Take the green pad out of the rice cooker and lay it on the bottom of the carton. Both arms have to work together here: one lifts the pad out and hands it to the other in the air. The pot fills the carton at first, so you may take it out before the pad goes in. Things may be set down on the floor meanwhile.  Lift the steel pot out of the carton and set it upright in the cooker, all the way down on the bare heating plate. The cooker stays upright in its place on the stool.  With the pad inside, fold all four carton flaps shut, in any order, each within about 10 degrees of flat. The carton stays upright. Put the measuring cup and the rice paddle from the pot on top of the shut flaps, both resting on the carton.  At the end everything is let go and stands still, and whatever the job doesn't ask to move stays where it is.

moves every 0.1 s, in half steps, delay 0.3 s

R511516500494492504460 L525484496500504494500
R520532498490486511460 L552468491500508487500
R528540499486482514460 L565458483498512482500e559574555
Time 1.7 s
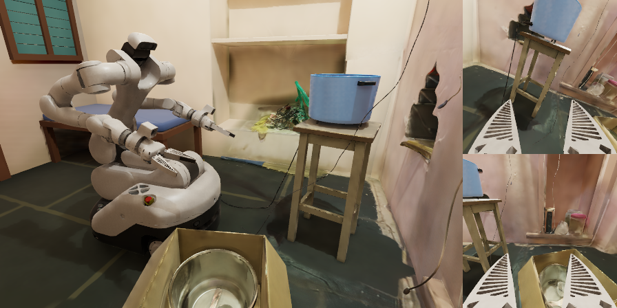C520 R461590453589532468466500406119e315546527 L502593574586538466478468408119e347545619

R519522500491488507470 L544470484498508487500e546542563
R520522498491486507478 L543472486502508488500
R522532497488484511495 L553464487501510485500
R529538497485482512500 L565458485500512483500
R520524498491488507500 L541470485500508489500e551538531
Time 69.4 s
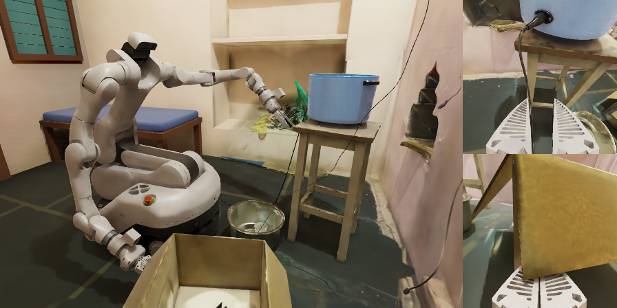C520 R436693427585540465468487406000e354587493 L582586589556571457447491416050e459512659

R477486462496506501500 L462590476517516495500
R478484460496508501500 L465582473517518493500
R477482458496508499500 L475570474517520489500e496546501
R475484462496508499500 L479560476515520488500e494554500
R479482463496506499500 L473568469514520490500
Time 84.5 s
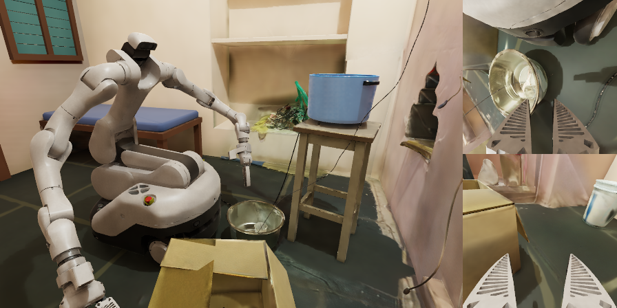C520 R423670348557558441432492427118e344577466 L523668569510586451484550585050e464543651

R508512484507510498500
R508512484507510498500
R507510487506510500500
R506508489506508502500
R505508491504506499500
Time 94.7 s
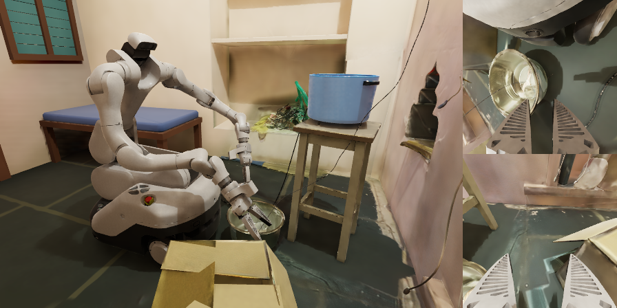C520 R536663454563570467459494409118e402588491 L523668569510586451484550585050e464543651

R506510496
R508508496499500504500
R506510496
R507506498
R503502499
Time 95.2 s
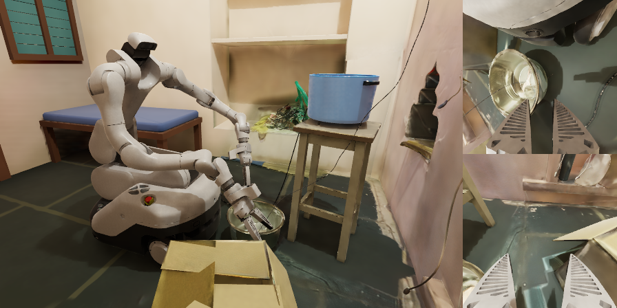C520 R537666453560572466459492409118e406587491 L523668569510586451484550585050e464543651

R504498501
R504498501
hold
hold
hold
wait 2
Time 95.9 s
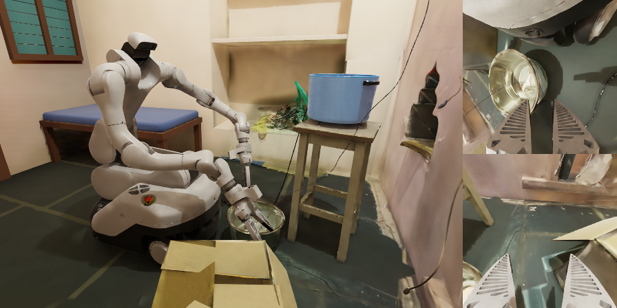C520 R537667452560573466459491409118e407586491 L523668569510586451484550585050e464543651

hold
R515516486505506491500
R531530473509510482500
R540542465507508487500
R544548467501504496500
R536526477
R530514487
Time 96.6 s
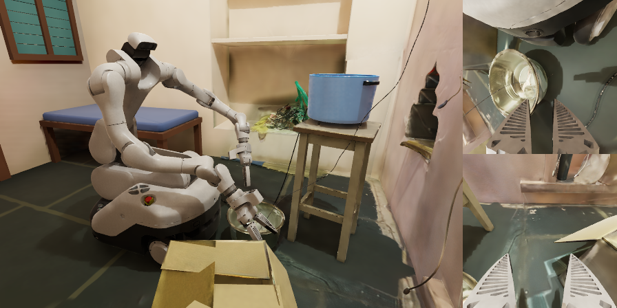C520 R541672450564570467456498410118e409586491 L523668569510586451484550585050e464543651

R527518489
R529524485
R531520484
R522508491
R514494496
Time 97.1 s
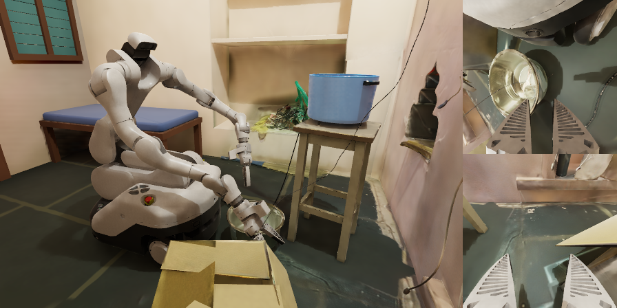C520 R549681445564569466455498411118e422579491 L523668569510586451484550585050e464543651

R513482494494496500500 L500522481500500500507
R515474488487490500500 L501546460500500500507
R515472482483490500500 L505554449
R511470476478486501500 L511550446
R511464474471484503500 L511552446
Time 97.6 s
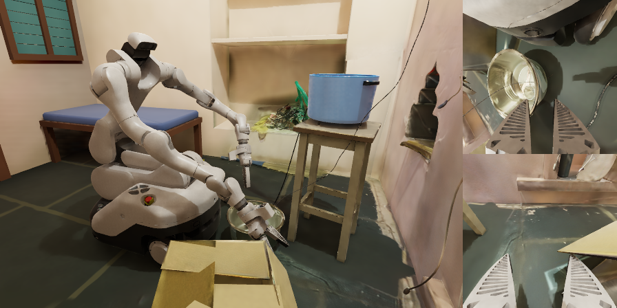C520 R554679443565567465458495410118e428575491 L522673567510587451484550585056e465546648

R509454480468484501500 L510550453
R510450491466484501500 L511546457
R508442494465486496500 L512542462
R504436495465490492500 L511540464
R498458495477496494500 L509526474
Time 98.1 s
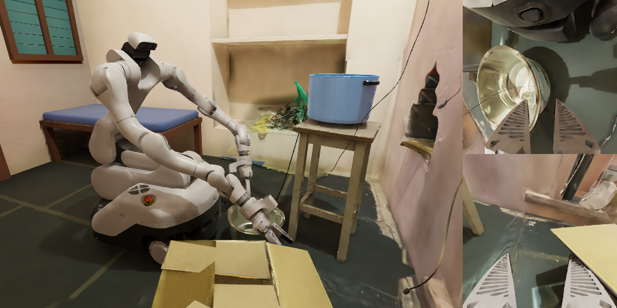C520 R559668440571558460471472408118e424578489 L523687557510587451484550585056e468556638

R494458494484500492500 L509508486
R495440490481500489500 L506498494
R494444492482500490500 L505498498
R478450490482502490500 L503500499498500499460
R466442488481504487500 L503500499498500499460
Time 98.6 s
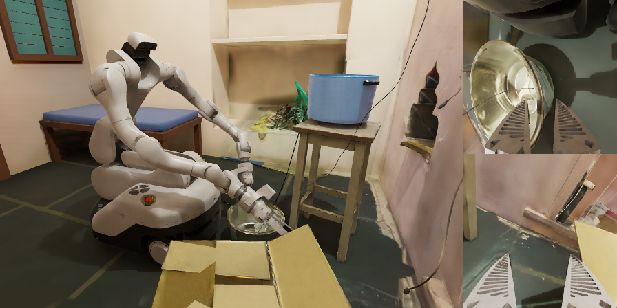C520 R561652439578542453473455415118e416582487 L524692552510586451484550585056e470560632

R464456489485504488500e455520507 L500500500500502500461
R447476488486506491500e448520509 L500500500500502500486
R430486488488508492500 L501498498500500500488
R433492487491506495500 L502496494498500499489
R431502486492506497500 L503496497498500499489
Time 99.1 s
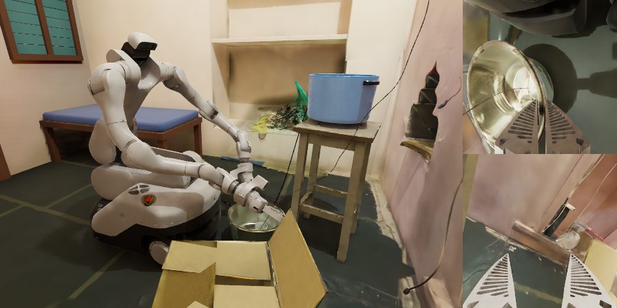C520 R555639437580526447466447422118e406586486 L524693553510587451485550585012e471560632

R425508480494506498500 L503498499498500499489
R429512479496506501500
R430518477497508501500 L501482498
R426524476497508503500 L501464498
R431524478499506504500 L498464499
